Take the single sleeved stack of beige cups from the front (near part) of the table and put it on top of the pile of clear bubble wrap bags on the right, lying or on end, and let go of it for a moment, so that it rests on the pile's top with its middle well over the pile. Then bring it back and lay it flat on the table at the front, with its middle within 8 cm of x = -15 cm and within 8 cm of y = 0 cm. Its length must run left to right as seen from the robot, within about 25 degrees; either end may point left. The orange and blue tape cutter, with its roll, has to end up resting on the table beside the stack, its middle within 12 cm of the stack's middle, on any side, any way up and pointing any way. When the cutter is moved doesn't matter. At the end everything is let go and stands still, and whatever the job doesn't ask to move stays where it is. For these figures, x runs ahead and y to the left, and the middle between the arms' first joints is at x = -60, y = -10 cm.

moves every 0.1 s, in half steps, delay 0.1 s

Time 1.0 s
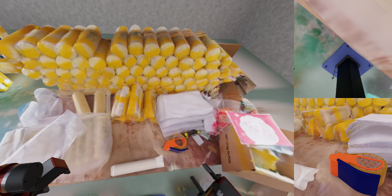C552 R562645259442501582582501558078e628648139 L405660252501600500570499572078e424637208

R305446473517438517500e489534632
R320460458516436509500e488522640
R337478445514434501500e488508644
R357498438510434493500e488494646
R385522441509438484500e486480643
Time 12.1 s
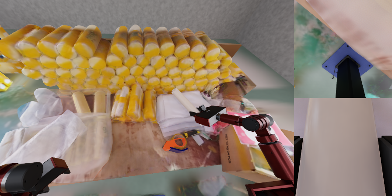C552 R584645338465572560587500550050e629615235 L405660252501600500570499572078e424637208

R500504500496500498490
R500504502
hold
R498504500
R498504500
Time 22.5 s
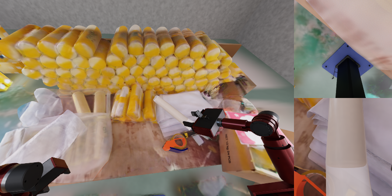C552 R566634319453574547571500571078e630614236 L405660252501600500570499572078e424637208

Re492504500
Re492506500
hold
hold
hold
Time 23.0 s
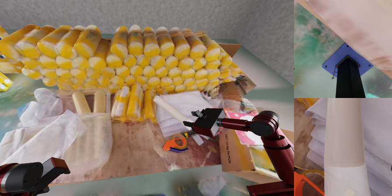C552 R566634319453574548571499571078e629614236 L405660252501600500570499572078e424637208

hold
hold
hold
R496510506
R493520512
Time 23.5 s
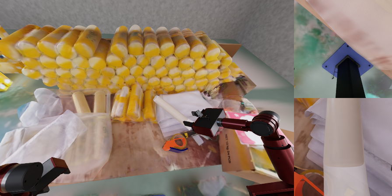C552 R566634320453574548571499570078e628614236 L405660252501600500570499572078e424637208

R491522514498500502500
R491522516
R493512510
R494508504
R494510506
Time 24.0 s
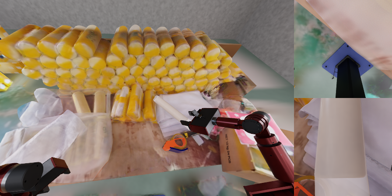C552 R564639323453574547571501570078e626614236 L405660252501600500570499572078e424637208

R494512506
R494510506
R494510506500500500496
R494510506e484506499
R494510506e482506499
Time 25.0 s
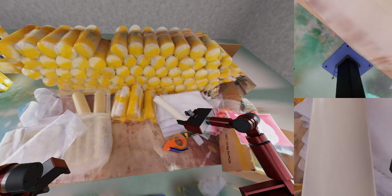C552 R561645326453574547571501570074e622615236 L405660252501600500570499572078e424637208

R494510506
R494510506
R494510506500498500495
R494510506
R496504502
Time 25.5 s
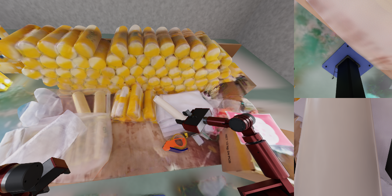C552 R560647328452574547571501571068e620614237 L405660252501600500570499572078e424637208

R498500500500500500484
R500500500500500500492
R500500500500500500484
R500500500500500500492
R500500500500500500484
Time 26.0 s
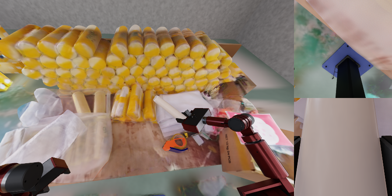C552 R559648328452574547571501571050e620614237 L405660252501600500570499572078e424637208

R500500500500500500484
R500500500500500500484
R500500500500500500492
R500500500500500500492
R500490496504500502492
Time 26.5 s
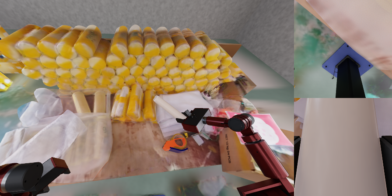C552 R559648328452574547571501571050e620614236 L405660252501600500570499572078e424637208

R498478492508500506490
R500474492508502508490
R503474490508502508490
R502484492504500504490
R502496498
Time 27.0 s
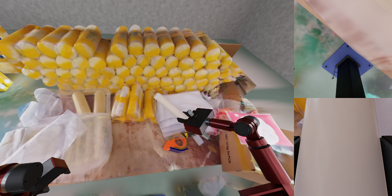C552 R559642326449569551571500570050e622618234 L405660252501600500570499572078e424637208

hold
Re492506498
Re492506498
hold
hold
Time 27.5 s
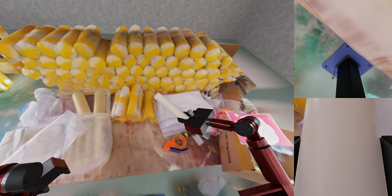C552 R559642326448569551571501570050e622619234 L405660252501600500570499572078e424637208

hold
hold
hold
hold
hold
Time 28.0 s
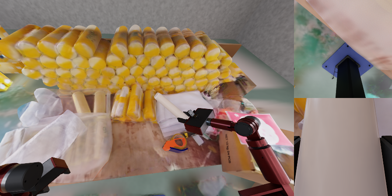C552 R559642326448569551571501570050e622619234 L405660252501600500570499572078e424637208

R496498498502498500490e500502498
R486492495506494500490e502500498
R470488492510490499490e506496500
R457484486512486497490e506492502
R443486475512482497490e506490502
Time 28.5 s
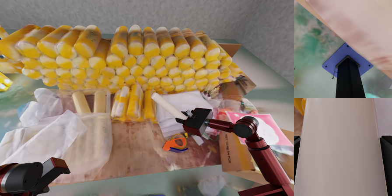C552 R554639324446566552567497574050e622619234 L405660252501600500570499572078e424637208

R432492464514478497490e508490502
R423502452512474495490e508490502
R417518439510472495490e508490502
R418532427506470496490e508490502
R425550416502472496490e508492500
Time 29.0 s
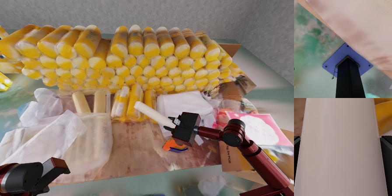C552 R533639311435562545547486587050e624616235 L405660252501600500570499572078e424637208

R431564408498474496490e506494500
R443578403492474494490e504496500
R455586403488478493490e502496500
R469588408488482495490e502498500
R483586415488486493490e504500498
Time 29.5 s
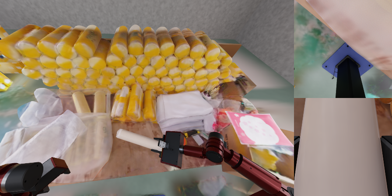C552 R517658286429565525526490596050e625615235 L405660252501600500570499572078e424637208

R494580428486490493490e502500500
R499566440486492495490e500500500
R504550458490496495490e502502500
R503530476e500502500
R503512490e500500500
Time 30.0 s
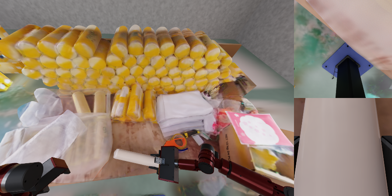C552 R515674270430570513518499598050e625615234 L405660252501600500570499572078e424637208

hold
hold
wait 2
R500512502498500496490
R500524502498500494490
R498526500498500494490
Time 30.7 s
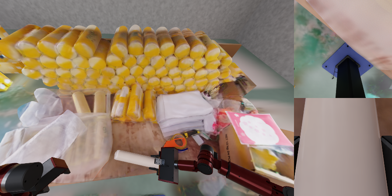C552 R515677270432572513518500598050e625615234 L405660252501600500570499572078e424637208

R498522500498500494490e485522489
R498514500e489526485
R496508498
R500506498500500500520
R500502498500500500520
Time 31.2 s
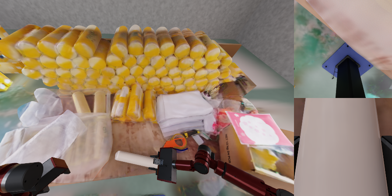C552 R515681270434574512518500598055e622618233 L405660252501600500570499572078e424637208

R500500500500500500509
hold
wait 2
R502488498
R504476498
R506472500
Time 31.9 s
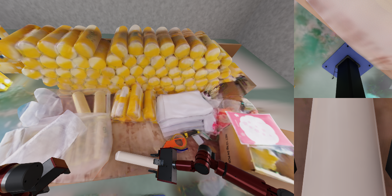C552 R515680269434574512518500598069e622618233 L405660252501600500570499572078e424637208

R508472500e510506497
R506480502e505516490
R502480498498502498492
R504476498498504492492
R506472500499504488493
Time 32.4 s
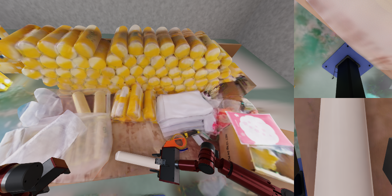C552 R517674269436576512519501598064e624617233 L405660252501600500570499572078e424637208

R506470500499502488495
R502478502500502492500e486504499
R500492502e490518491
R494498496
hold
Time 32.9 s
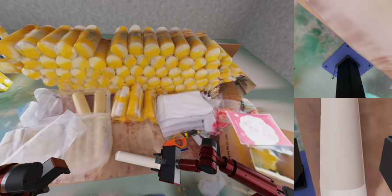C552 R518669269442580513522500598059e622614235 L405660252501600500570499572078e424637208

hold
R515498511502498498500e506502500
R560492539507496490500e522504497
R612488570509496480500e538508494
R648486580509496474500e547510491
R660486569505498476500e551512489
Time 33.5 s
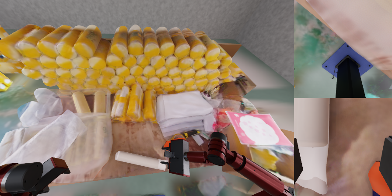C552 R536668279451586515517492598059e627615234 L405660252501600500570499572078e424637208

R646490548501498482500e545510488
R595496525499500488500e529506492
R537498510e510502497
R506498502
hold
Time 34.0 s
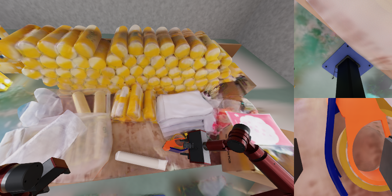C552 R560666288461591516515489598059e635617232 L405660252501600500570499572078e424637208

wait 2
R498512502
R496524504
R494526504
R496516502
R498510500
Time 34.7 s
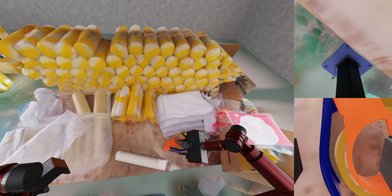C552 R560670289461591516515489598059e633619231 L405660252501600500570499572078e424637208

R500508500e488516491
R500510500e488518491
R496510498
R500510500
R500510500
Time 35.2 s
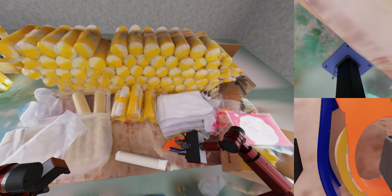C552 R560672289461591516515489598059e632621230 L405660252501600500570499572078e424637208

R500510500
R500510500
R500512498
R500512498e490516491
R500510500e488516491
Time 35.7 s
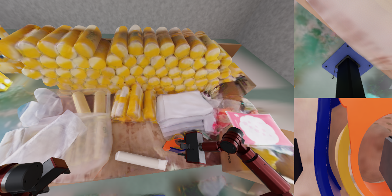C552 R560675289462591516515489598059e631622230 L405660252501600500570499572078e424637208

R496510498
R498506500500498500492
R500502500500498500492
R500500500500500500484
R500500500500500500484
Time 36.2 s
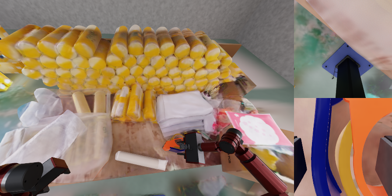C552 R559676289461591515514489598049e630624229 L405660252501600500570499572078e424637208

R500500500500500500484
R500500500500500500484
R500500500500500500484
R500500500500500500484
R500500500500500500492
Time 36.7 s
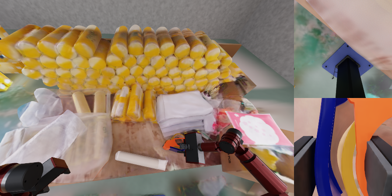C552 R559676289461591515514489598031e630624229 L405660252501600500570499572078e424637208

R500500500500500500492
R500488502500500500492
R500476502
R500470504
R500474504
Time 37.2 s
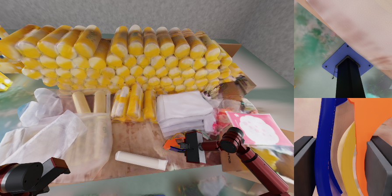C552 R559673289461591515514489598031e630623229 L405660252501600500570499572078e424637208

R500486504
R500496502
hold
hold
R482502497498500502490e490498503
R438508493494500504490e461488512
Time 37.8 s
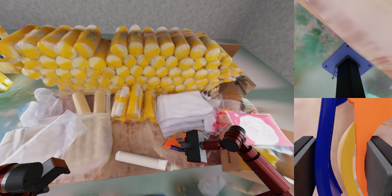C552 R559671289461591515514490598031e628621231 L405660252501600500570499572078e424637208

R389514486492500504490e423476520
R357514480492500502490e395464520
R347510477496502498490e379454515
R357502484502504496490e378450503
R376494491506506496490e388452494
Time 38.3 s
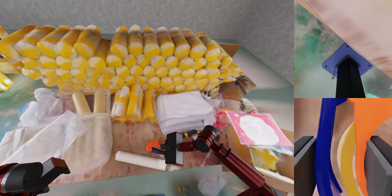C552 R527674286460591511517495598031e607614234 L405660252501600500570499572078e424637208

R406488497508508498490e411460487
R446488499506504498490e447474489
R480494499e476488495
R494498500
hold
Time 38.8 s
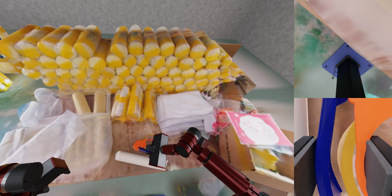C552 R511673285462591517521491597031e591607232 L405660252501600500570499572078e424637208

hold
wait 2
R502510504
R502522506
R500518502
R498510498
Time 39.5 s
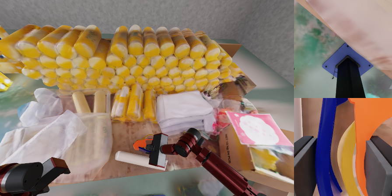C552 R511675286462591517521491597031e589607231 L405660252501600500570499572078e424637208

R500504498500500500514
R500502498500500500512
hold
hold
hold
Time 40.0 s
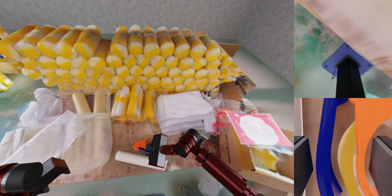C552 R511676286462591517521491597043e589607231 L405660252501600500570499572078e424637208

hold
R502488500
R504476500
R504478502
R502478502
R504472500
R504476500
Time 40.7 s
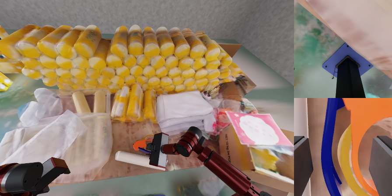C552 R512671285462591517521491597043e591606233 L405660252501600500570499572078e424637208

R506478498500500500535
R508476492500500500535
R508474492500500502520
R506486496
R506486496
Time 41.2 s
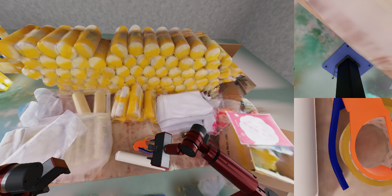C552 R514665284462591517521491597078e595606235 L405660252501600500570499572078e424637208

R510478493
R510474493
R506484496
R502496500
hold
